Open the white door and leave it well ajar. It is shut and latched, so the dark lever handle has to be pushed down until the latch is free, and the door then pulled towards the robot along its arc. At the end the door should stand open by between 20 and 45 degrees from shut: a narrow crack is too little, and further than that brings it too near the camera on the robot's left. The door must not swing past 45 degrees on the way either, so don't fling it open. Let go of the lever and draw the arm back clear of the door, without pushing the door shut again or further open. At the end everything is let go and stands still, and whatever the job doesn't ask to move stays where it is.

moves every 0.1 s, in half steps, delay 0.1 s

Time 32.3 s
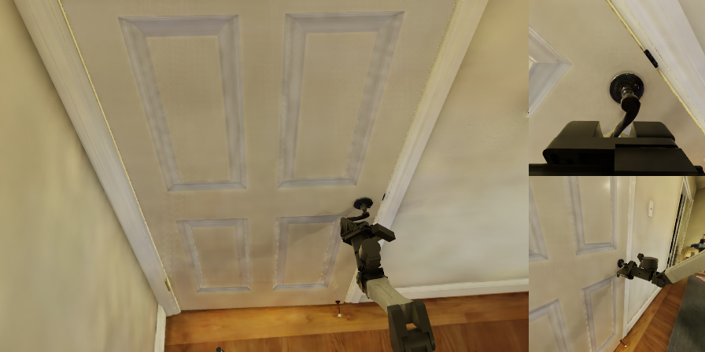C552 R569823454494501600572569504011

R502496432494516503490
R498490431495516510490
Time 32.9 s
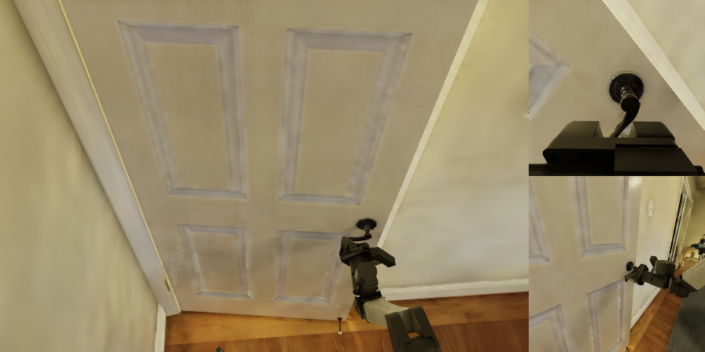C552 R568823435505502600568573495011

R487476436499516528490
R486476417499518531490
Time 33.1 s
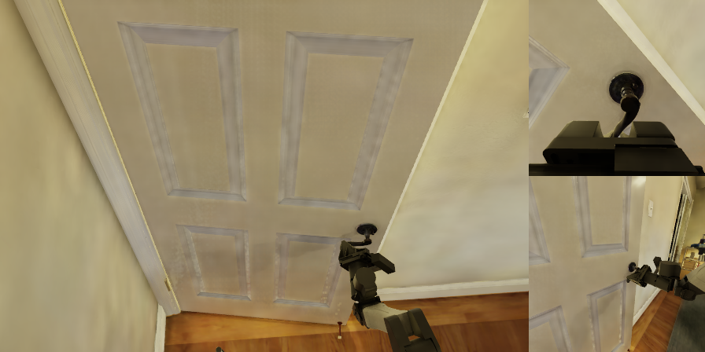C552 R567822432507501600565576495011

R495478433499518528490
R492476436502518528490
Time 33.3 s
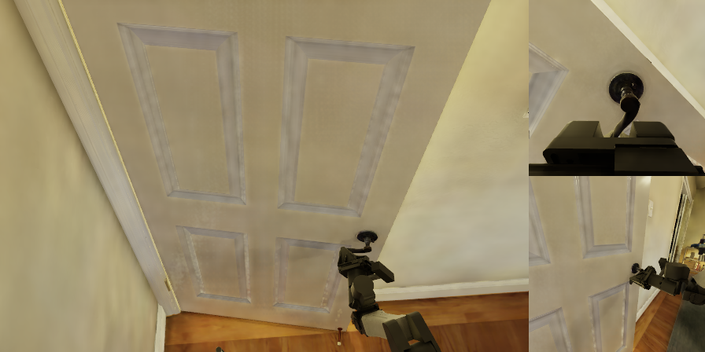C552 R565821425511502599561579492011

R485472434503518530490
R481472419503520533490
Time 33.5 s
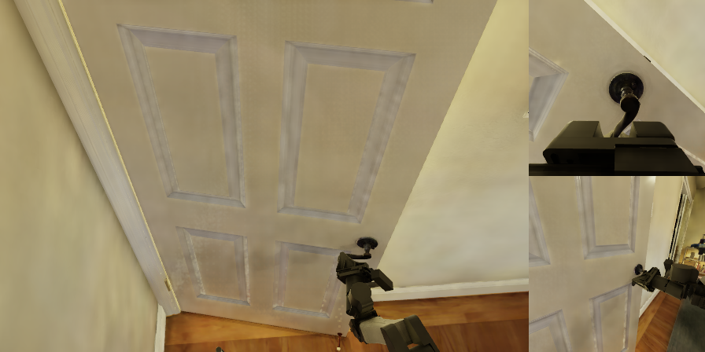C552 R564821421513501599557581491011

R494476435502520528490
R491474435503520530491
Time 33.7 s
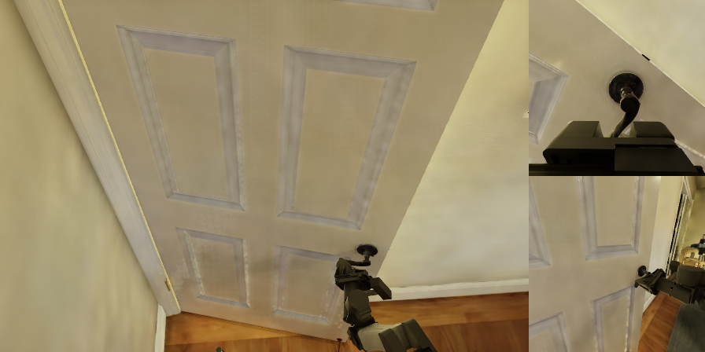C552 R562820414518502598553584489011

R482470431506518533491
R479468421507518534491
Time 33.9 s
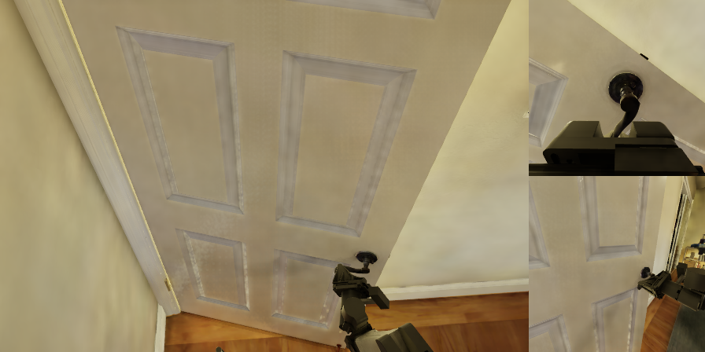C552 R561819410520502598549587488011

R491472435505518528491
R489470433507520531491
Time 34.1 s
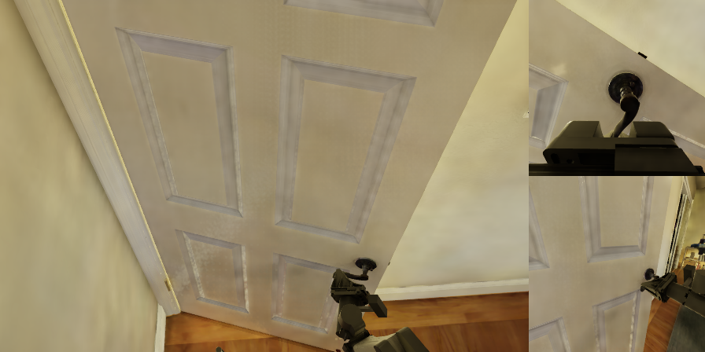C552 R558818403524502597544589487011

R480468431510518534491
R478466427512520536491
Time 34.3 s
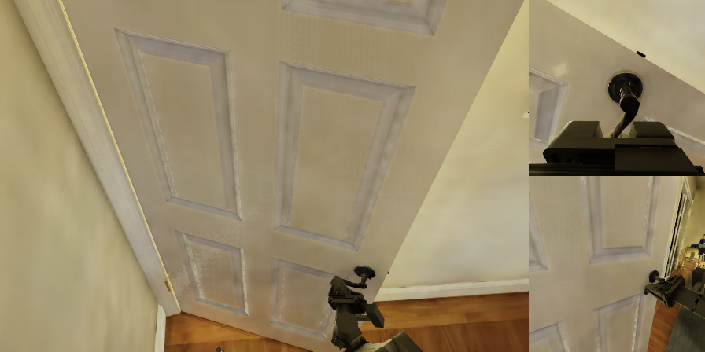C552 R557817399527502596539591487011

R480464420513522537491
R480464420514522539491
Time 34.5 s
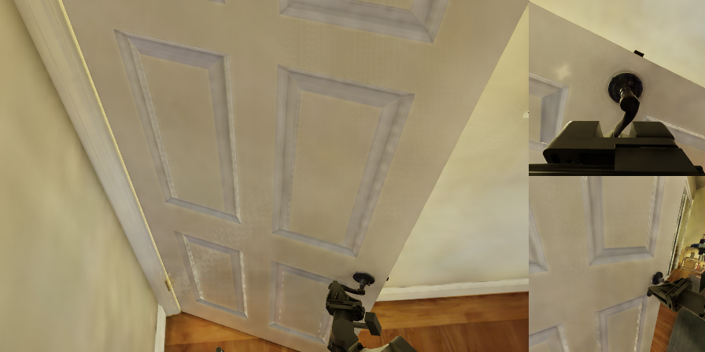C552 R554816393531502595534593488011

R484464430514520539491
R489464444514518539491
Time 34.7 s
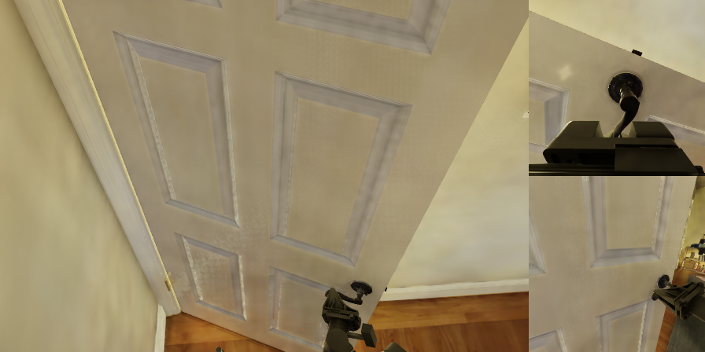C552 R552815387534501594528595489011

R492464456514514536491
R494466464514512533491
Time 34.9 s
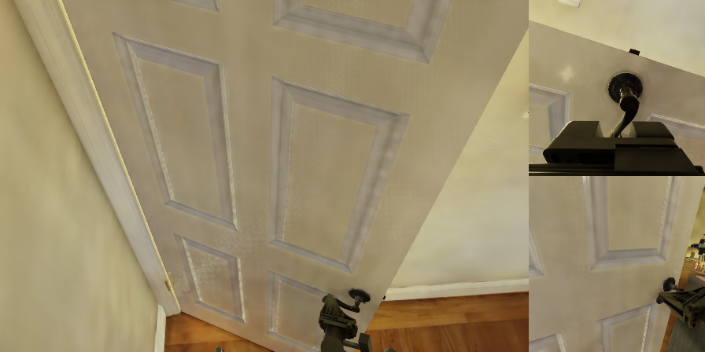C552 R550814383537501593522597491011

R498468472512510530491
R501470477510508526491
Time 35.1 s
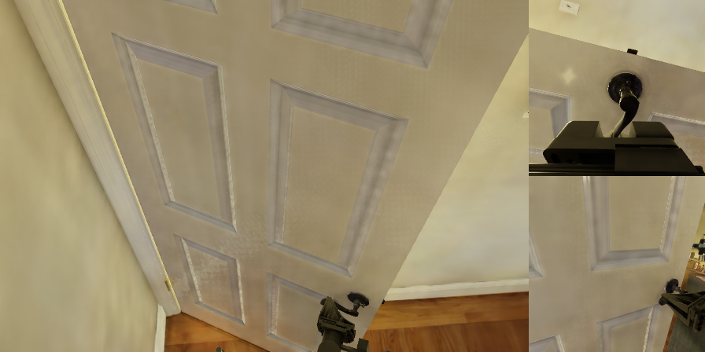C552 R549813382538501592517598492011

R501474477509508522491
R501478477507508516491
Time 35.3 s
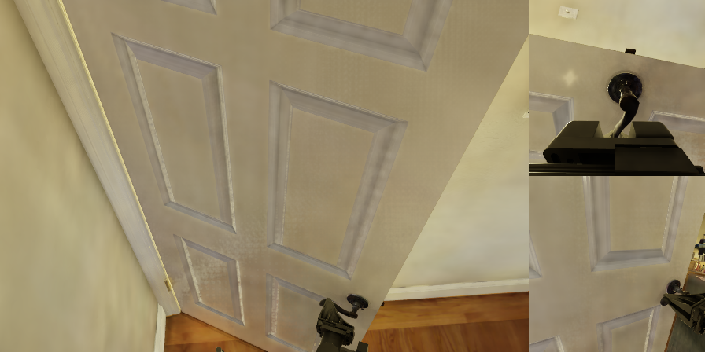C552 R548812381539501592514599493011

R499480476505508514491
R503480480507508513491
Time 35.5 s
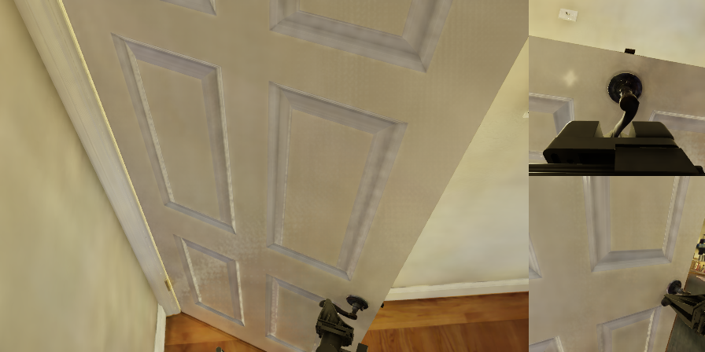C552 R548812380540501592513599494011

R505480482505508511491
R505480482505508511491
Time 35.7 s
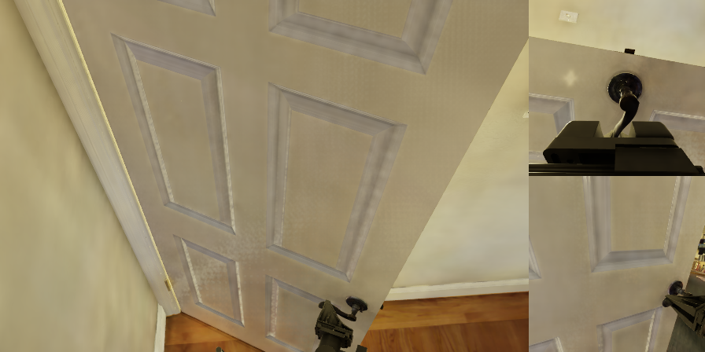C552 R547812379540501592513599494010

R505480485505506511491
R506480486505506511491
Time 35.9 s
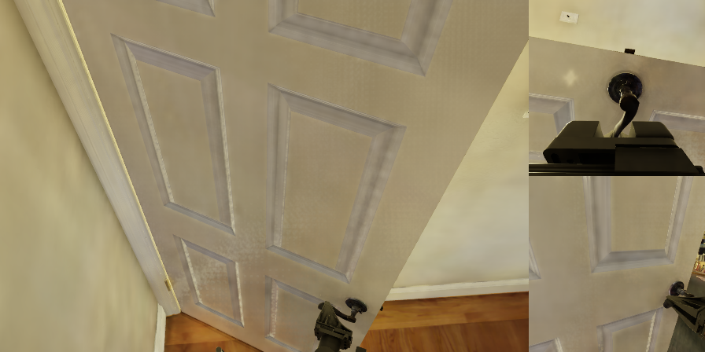C552 R547812378541500591513599494010

R509480489505506511535
R507480490505506511535
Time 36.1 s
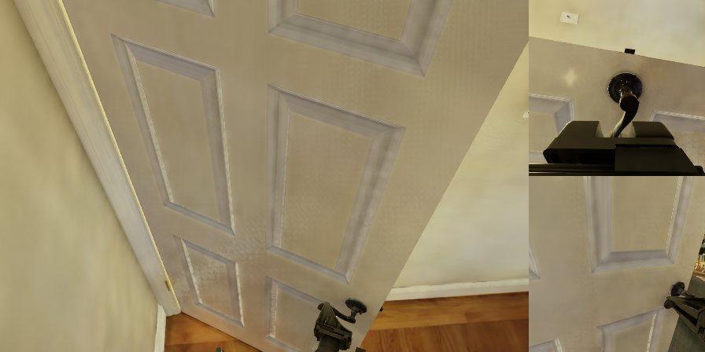C552 R547812378541500591513599494013

R507480490505506511532
R499484493505500511510
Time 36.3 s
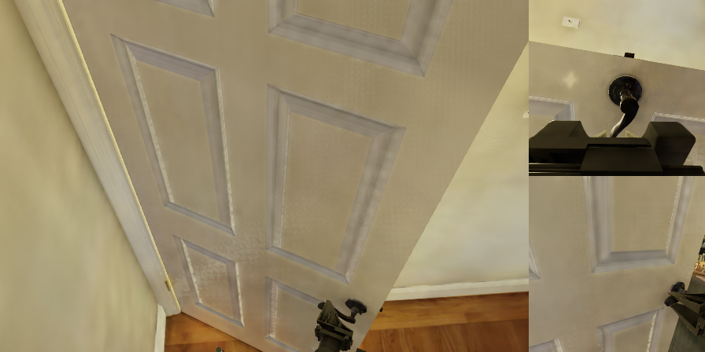C552 R549811377545500589512599494048

R496488496504496510500
R493496498503496506500
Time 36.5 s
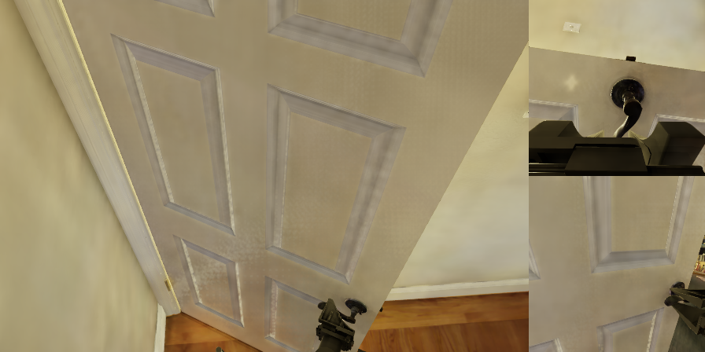C552 R549809377545500589509600496044

R492504500
R492508500
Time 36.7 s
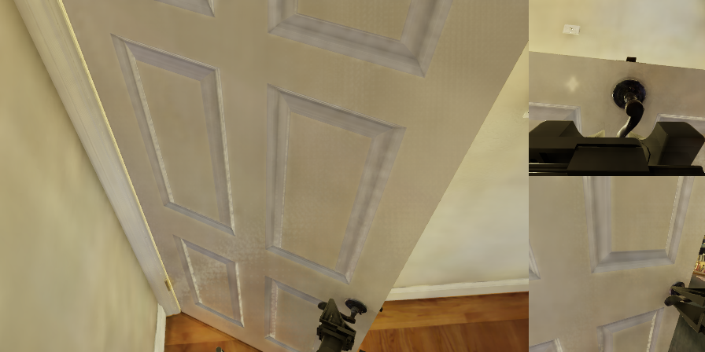C552 R550808377545500589508600496044

R492508500
R493508498
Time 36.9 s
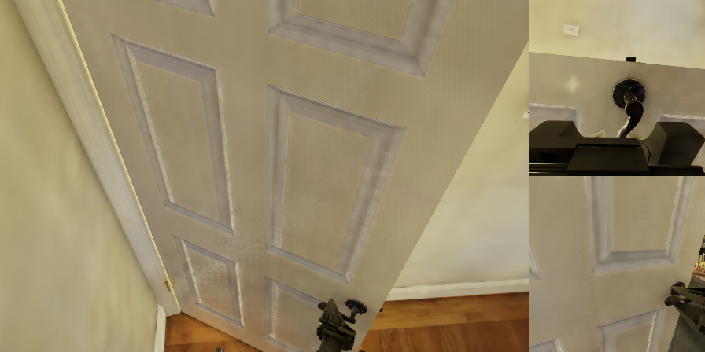C552 R549808377545500589507600497044

R494508500
R496506501
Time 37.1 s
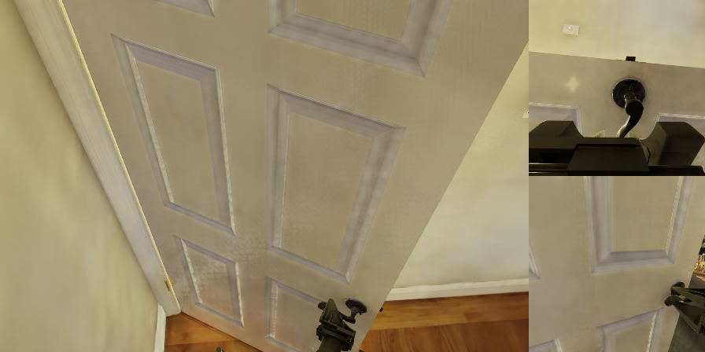C552 R549808377545500589507600497044

R497506500
R499506501
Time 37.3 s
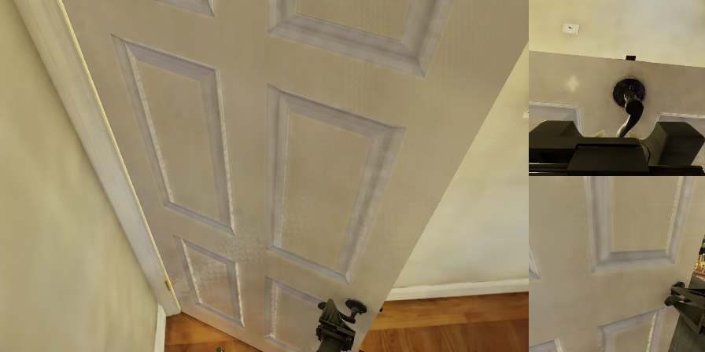C552 R549808377544500590507600497044

R499506501
R499506501
R500506500
R500506500
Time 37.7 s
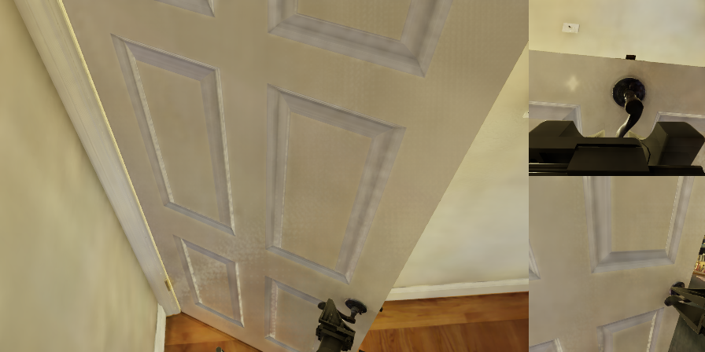C552 R549809377544500590507600496044

hold
hold
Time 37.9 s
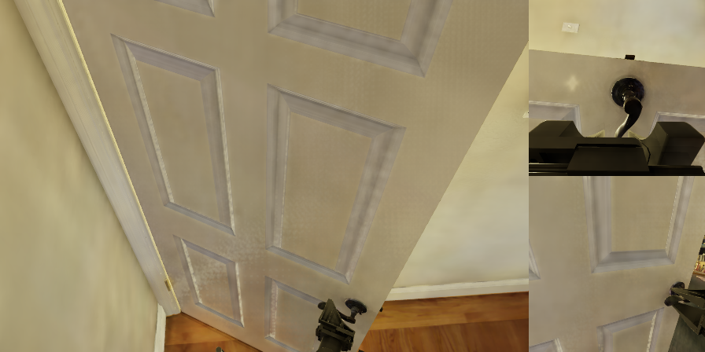C552 R549809377544500590508600496044

hold
R493498487500500500530
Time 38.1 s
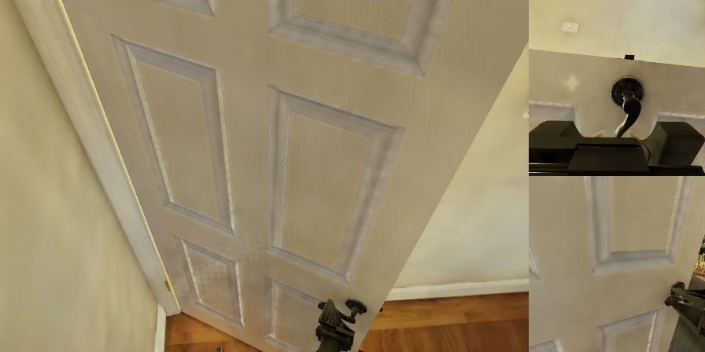C552 R549809377544500590508600496044

R488496476500500500531
R480494453500494500519
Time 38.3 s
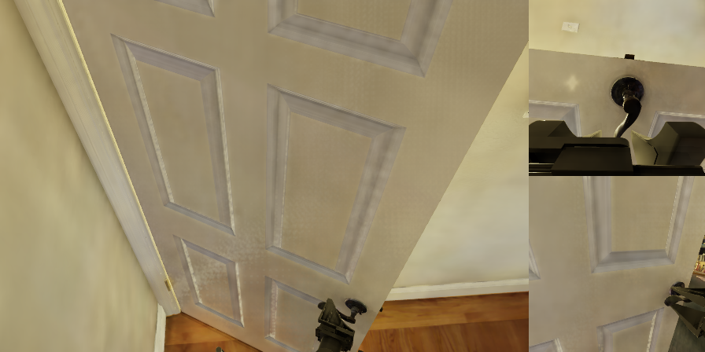C552 R547809376543500590508600496076

R481492436500490500500
R491480423501482501500
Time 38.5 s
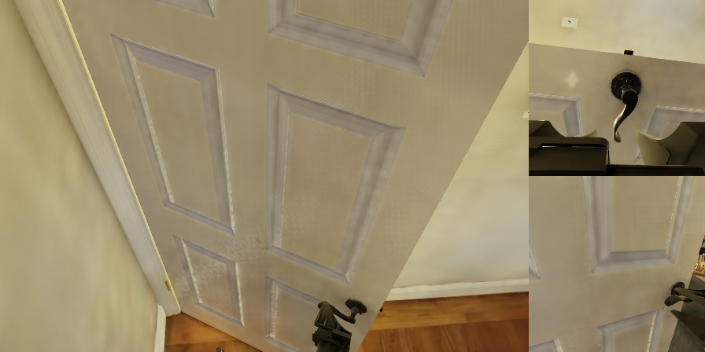C552 R544812371539501592512599494075

R497460426504478507500
R502448443507480513500
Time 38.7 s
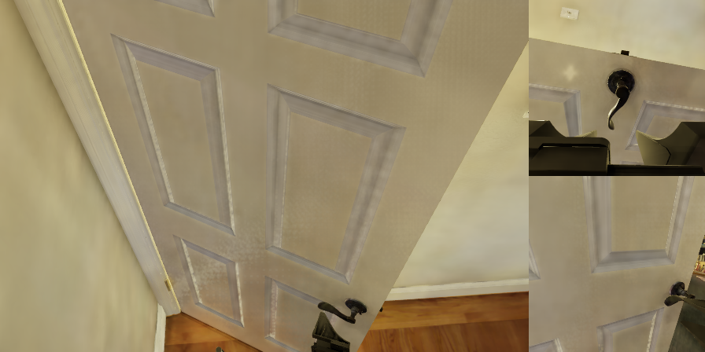C552 R544813364533502594515599493075

R500446456508480514500
R500454465505478511500
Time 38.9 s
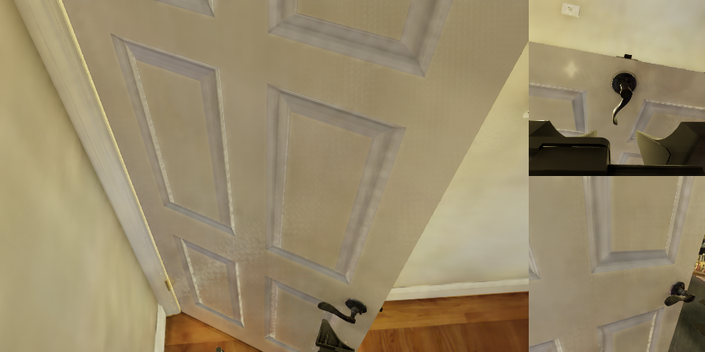C552 R544809360528501596513599495075

R500462467504480510500
R498460472504482510500
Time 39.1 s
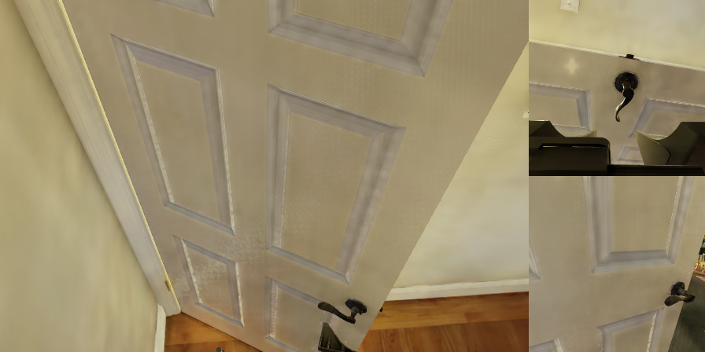C552 R544808357523501597513599496075

R497468476504484510500
R498478483503488506500
